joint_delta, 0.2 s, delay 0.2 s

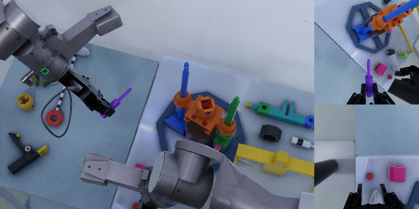R joints 82 20 -95 -105 65 68 15, 307 63 61, 0 26 -96, 100 0 0, 35. L joints -86 56 87 -86 -76 68 -41, 448 177 138, -2 -58 -82, -62 -63 46, 13. Camera 104 -29 1031, 39 12 -91, 29 -96 0

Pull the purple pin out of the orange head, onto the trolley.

R541494458502560465468501 L360421688460700464412487
